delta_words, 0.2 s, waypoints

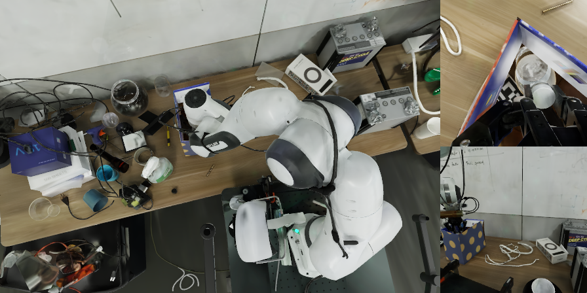R -76 1115 352, 0 100 -1, -78 0 -62, 30. Camera 1309, 0 97 25, 100 0 0

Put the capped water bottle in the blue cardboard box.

R left 5 up 1 away 5 tipaway 0 close 30
